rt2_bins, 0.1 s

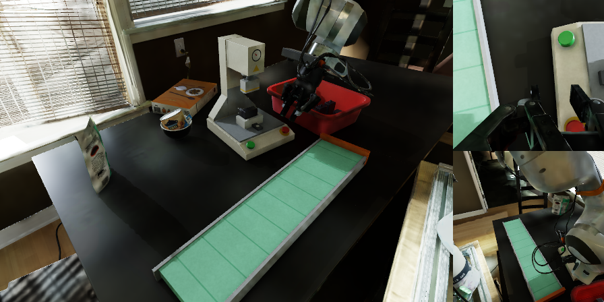R 490 -188 133, 20 53 -82, 93 -36 0, 38. Camera 191 502 535, 51 -63 -59, -80 -60 -4

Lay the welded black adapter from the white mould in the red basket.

0 146 119 128 135 125 127 75
